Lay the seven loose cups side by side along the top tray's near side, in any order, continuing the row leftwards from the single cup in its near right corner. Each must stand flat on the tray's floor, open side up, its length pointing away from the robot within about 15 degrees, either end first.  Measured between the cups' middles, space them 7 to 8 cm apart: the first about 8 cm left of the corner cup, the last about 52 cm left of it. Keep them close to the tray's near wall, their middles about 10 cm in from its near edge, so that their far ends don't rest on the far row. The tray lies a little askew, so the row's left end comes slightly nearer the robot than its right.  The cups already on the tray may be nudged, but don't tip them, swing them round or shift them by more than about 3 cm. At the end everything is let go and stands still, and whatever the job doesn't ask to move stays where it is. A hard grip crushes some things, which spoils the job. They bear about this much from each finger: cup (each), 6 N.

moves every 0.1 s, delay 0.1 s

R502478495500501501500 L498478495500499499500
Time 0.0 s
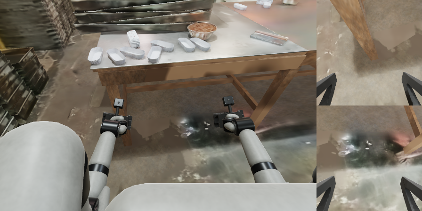C545 R585656384513565575598480500089e574604266 L446658382487566574598519499089e456604264

R504457490499502503500 L496456490499497497500
R507445489500503503500 L493444490500497497500
R509447488500503502500 L489446488500496498500
R506451485499503502500 L492450485499496497500e503503496
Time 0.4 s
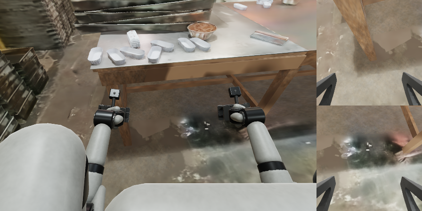C545 R585639381512566574599484498089e576605264 L446640379488567574599516502089e454605262

R506451485498503502500 L493451485499496497500e505502500
R507448487499503502500 L494448488500497496500
R506446489500503503500e499496511 L496447489499497496500
R506444490501503503500 L495443491500497496500
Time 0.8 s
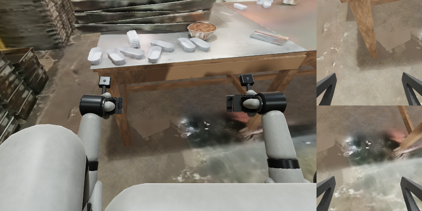C545 R588620374513569571599488494089e577604265 L443621373486569571599513507089e454605262

R502445491500502504500 L496442492501497496500
R501445490500501504500 L495444490501497496500
R502444492504499503500 L496446491504500496500
R508462492500502500500e512475500 L492462491500497499500e489475500
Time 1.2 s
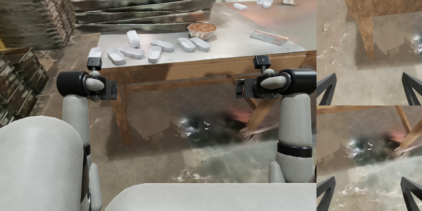C545 R588599371510569572600495492089e578600270 L442600369489569572599506509089e453601269

R510461492502502499500 L490462492502498500500
R499474495500500501500 L500473495500500498500
R499483496496502501500 L499483495496498499500
R502475494499501502500 L496475493499499499500
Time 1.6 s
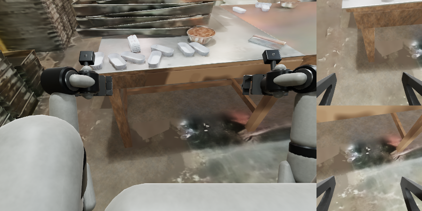C545 R593592369513567573599494487089e582597270 L442592370489567574599506510089e451597271

R500477494499501502500 L499478494498499498500
R501482496497502500500 L499485495496497498500
R502473495499500501500 L497473493500498498500
R501475494497501502500 L501476493497498497500
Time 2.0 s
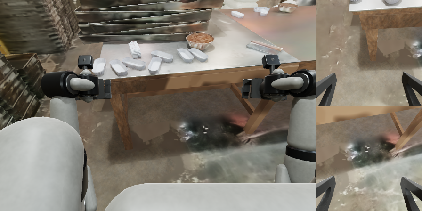C545 R592597366513569571599496486089e579599268 L439596367488568572599505512089e451599268

R504463492502501501500 L495465492501499498500
R501473494500501501500 L497474493499499498500
R500483496496502501500 L498484495496497499500
R502474494499501502500 L497474493499498499500
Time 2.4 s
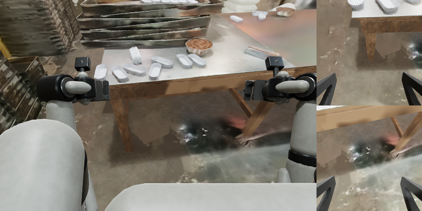C545 R597601367512568572599497486089e584604269 L442600365487568572599503515089e457604267

R500475494497501502500 L501476493497498497500
R504463492502500501500 L495465492502499498500
R501474494499500501500 L497474493499499498500
R500483496496502501500 L499483495495498498500
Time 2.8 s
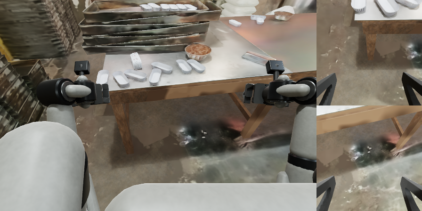C546 R593599361512569572599500484089e578603263 L437599361488568572599501515089e452602263

R499494498495502501500 L501494497495498499500
R499496499497501501500 L502498497496499499500
R500496499 L501499498
L500502498
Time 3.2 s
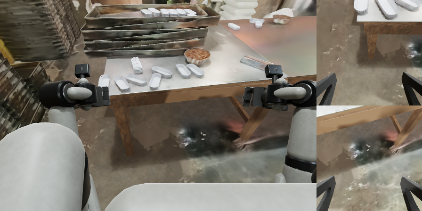C545 R594604366512571569599500484089e578603268 L438602364486570570598501518089e455603266

L500503498
L500502498
L500502499
hold
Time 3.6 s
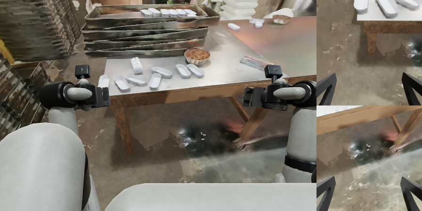C545 R593606362513571569598500482089e576606265 L437606362487571569599501517089e453605264

Le500504500
Le500504500
Re502504500 Le500504500
Re502504500 Le500505500
Re502504500 Le500505500
B505498500
B509496501
B514494501
B517493501
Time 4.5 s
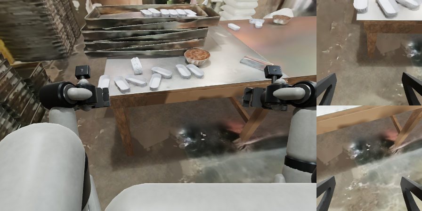C545 R593607363513572569598500482089e576606265 L437606362487571569598501517089e454606265

B518492502
B518492502
B518492502
B518492502
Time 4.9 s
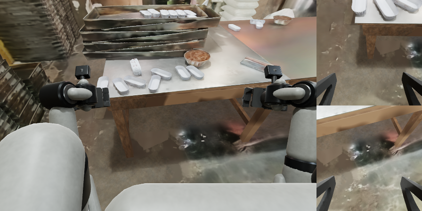C544 R595609363513572568598500481089e577608266 L439608365488571569599501516089e454608267

B518492502
B518491502
B518491502
B518491502
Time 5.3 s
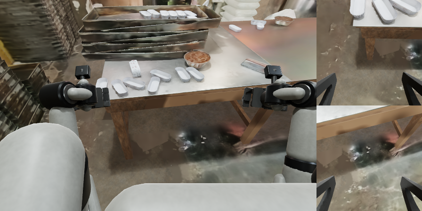C545 R593605358513572568598500481089e575604261 L437604360488571569599501516089e453603262

B518492502
B518492502
B518492502
B519492502
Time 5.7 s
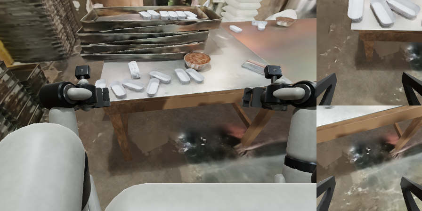C546 R596608363512572569598500483089e580607265 L440608362487571569598501518089e457607265

B519492502
B519492502
B518491502
B518491502
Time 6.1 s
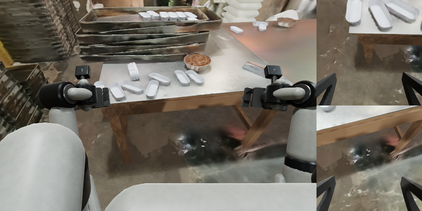C545 R595604362513572569598500482089e577603265 L439603363488571569599501517089e455603265

B518491502
B518492502
B518492502
B518492502
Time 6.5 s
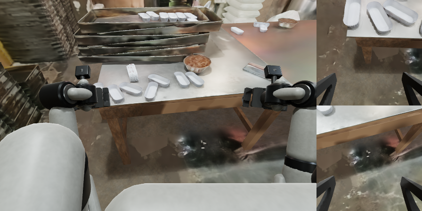C545 R596607360514572568598500481089e578606263 L440606362488571569599501516089e455606264

B518492502
B518492502
B518492502
B518491502
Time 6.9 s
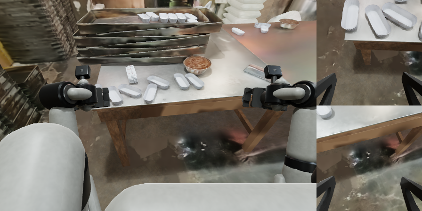C545 R593604363513572568598500481089e575603265 L437603364488571569599501516089e453603266

B518491502
B519491502
B519492502
B519492502
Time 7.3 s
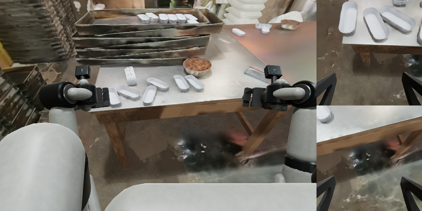C546 R596606361513572569598500482089e579605263 L439605360487571569598501517089e456605263

B518492502
B518492502
B518492502
B518492502
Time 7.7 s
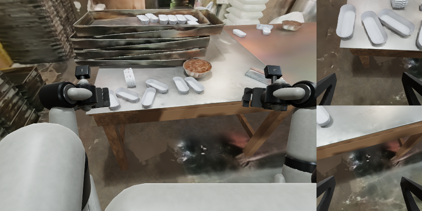C545 R594605364512572569598500482089e577604267 L437605364487571569598501518089e454604266

B518491502
B518491502
B518491502
B518492502
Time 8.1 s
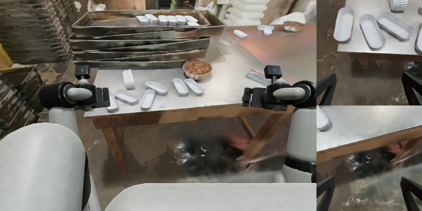C545 R596607363513572569598500482089e579606266 L440606364488571569599501517089e456606266

B518492502
B518492502
B518492502
B518492502
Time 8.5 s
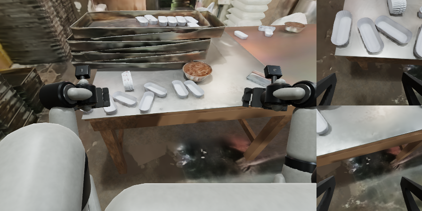C545 R594607362512572569598500483089e577606265 L438606361487571569598501518089e455606264

B518492502
B518491502
B518491502
B519491502
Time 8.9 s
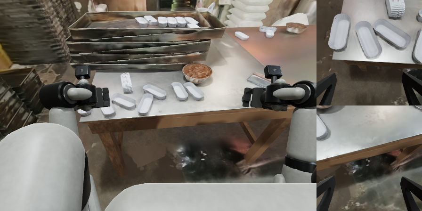C546 R593605360514572568598500481089e574604263 L437604362489571569599501516089e452604264

B519492502
B519492502
B518492502
B518492502
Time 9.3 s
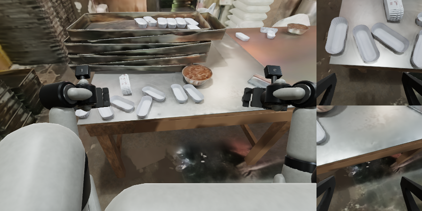C545 R595607361513572569598500482089e577606264 L438606362488571569599501517089e455606264

B518491502
B518491502
B518491502
B518492502
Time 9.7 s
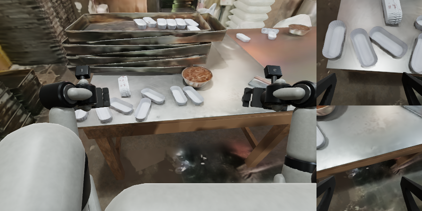C545 R596605361513572568598500481089e578604264 L440604362488571569599501517089e455604265

B518492502
B518492502
B518492502
B518492502
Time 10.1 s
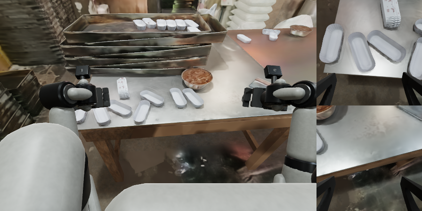C544 R593603361513572569598500482089e576602264 L437602362488571569599501517089e453602264

B518492502
B518491502
B518491502
B518491502
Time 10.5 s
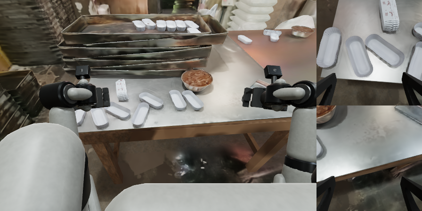C545 R595607360514572568598500481089e576606263 L439606363489571569599501516089e454605265

B518492502
B518492502
B518492502
B519492502
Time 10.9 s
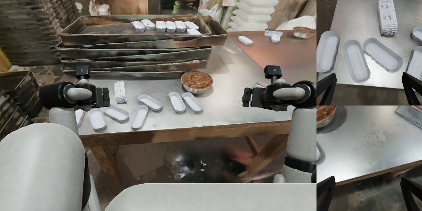C545 R593604363512572569599500483089e577603266 L436604362487571569598501518089e454603264

B519491502
B519491502
B518491502
B513493502
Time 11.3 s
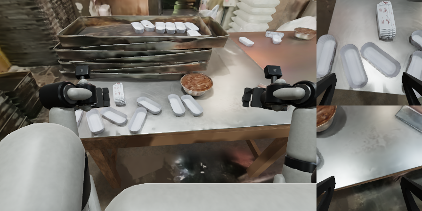C545 R600606361512572569599500483089e583605264 L444605360487571569598501518089e461605263

B509496501
B505498500
hold
hold
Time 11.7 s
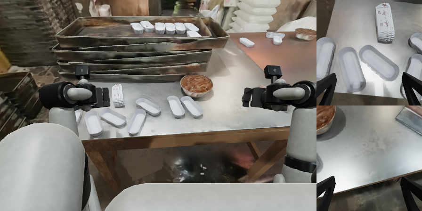C546 R590606358513572568598500481089e572605260 L433605359488571569599501516089e449605261

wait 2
R492509509503495500500 L496507503503501500500
R485519518505489500500 L491516506505501500500
R486524515503489499500 L489522503503501501500
R486520513501491498500e508497495 L490521502501500501500
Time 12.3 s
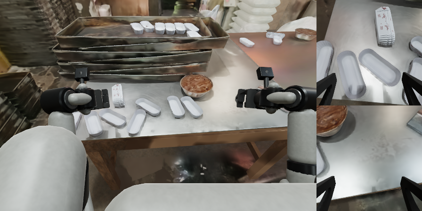C546 R585612363505569573600501492089e576604258 L431610361489568573599499516089e446605257

R478516517501491499500e500498503 L491518503501498501500e507504493
R472516519501491501500 L490520503501497501500e513506495
R473512519501491500500 L493521501500496499500
R474510519500491499500 L493521499499494499500
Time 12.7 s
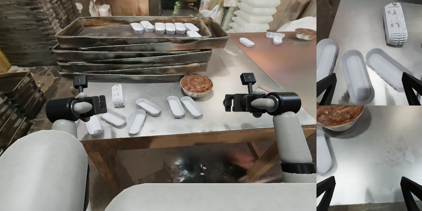C546 R575619369497568573600501504089e578603258 L427617362486567573598501519089e447606254

R473510519500491499500 L491519499499493500500
R472510518500491499500 L491518499498493500500
R472510517499491499500e496494516 L491518498498493499500e522505506
R473510518499491499500e494494517 L492517498498492499500e526505507
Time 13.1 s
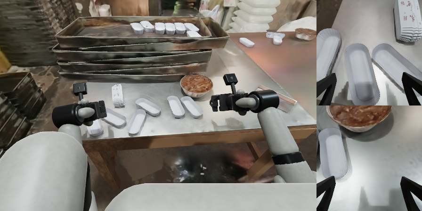C546 R564625375488570570599500517089e579600263 L422625362479568570596501528089e451608254

R470509518500491501500 L497516499499493498500
R468509518500491501500 L494515498498492499500
R473508516500492500500 L494512498499493500500
R482503512501495500500 L496507499500495500500e519501506
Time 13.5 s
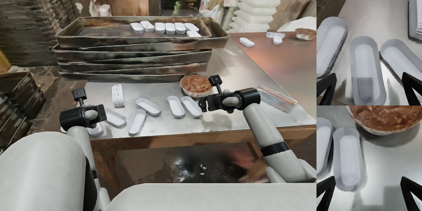C546 R552631381480572567596500529089e578598269 L420632361474571566593500537089e459609256

R486502510501495500500 L498503499500496500500e521501507
R486504509500495500500 L503503500500496498500
R485505508500496500500 L501503500500496499500
R487502508501497500500 L500502500500497500500
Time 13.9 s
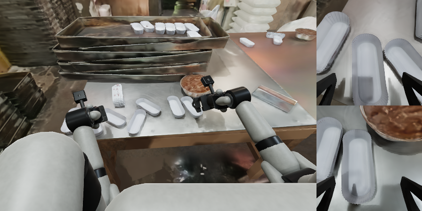C546 R547634385475572565593500536089e577595274 L420634361471571564591499542089e465610258

R488501506501497500500 L499502499
R491500505500497500500 L498500499500497501500e514499505
R493500505 L498500499500497501500e516498506
R493500505501498500500 L503500501
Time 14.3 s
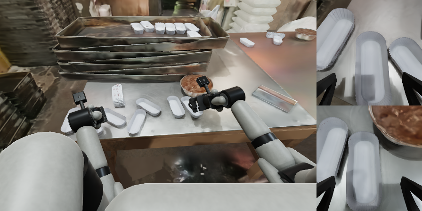C546 R543636386473573563592500539089e576594276 L419635360467572562589501546089e468609259

R492501504 L500499501501499500500
R492501504500498501500 L499500500500498500500
R494498504
R497496503
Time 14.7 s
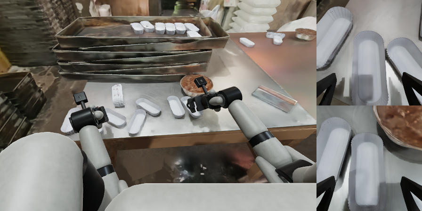C546 R541638387472573562591500541089e575594277 L420635361468572562588499547089e471609260

R498496502 L498499499
R498497501 L498499499
R498498501 L499498500
R498498501
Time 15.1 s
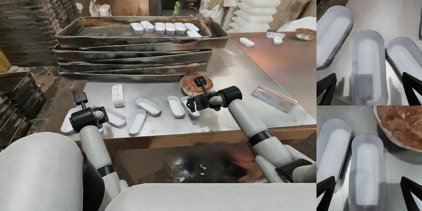C546 R541637388472573562591500541089e575593278 L420636360467572562588499547089e472609261

R498498501
R499498501
hold
hold
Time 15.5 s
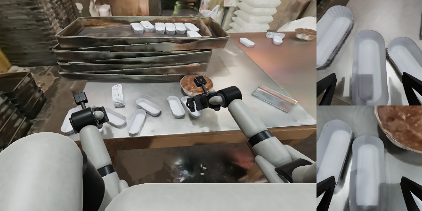C546 R540637388471573563591500541089e575593278 L420636360467572562588500547089e472609260

hold
R500506502501499499490 L499506500501500500489
R500514503501499499490 L499514500501500501489
R501520500499500500494 L500520499500500500495
R501520499 L501523497
R498518501 L500520501
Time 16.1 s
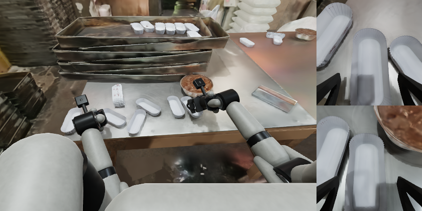C546 R541642390472572564591499542079e574593279 L419641361466571562588500548078e472609260

R497518502 L498517503e507498505
R495512507 L495511507e505496510
R494505510 L496505511
R494498512 L496499513
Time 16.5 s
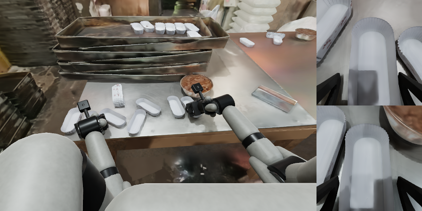C546 R540648391472573562591500542079e571593280 L418647362466572561588501548078e474609261

R496497507 L497499507
R498500504 L497500505
R499501504 L497500506
R497500506 L496499507
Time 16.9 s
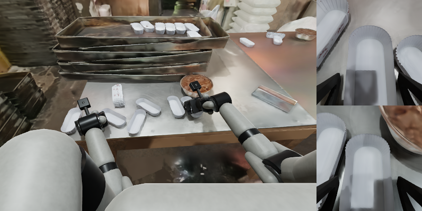C546 R538648393471572563591500542079e569592283 L417647365466571561588500548078e473608264

R497498508 L496498508
R497498508 L495499507
R499499505 L496499504
R500499502 L497498502
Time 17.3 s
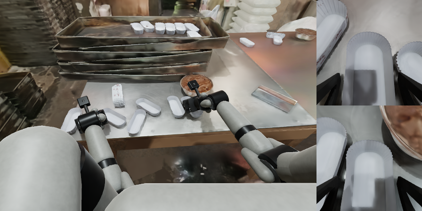C546 R536648396471572563591500542079e567590285 L416647368466571561588500548078e472607267

hold
R502500500
R502500500
R502500500
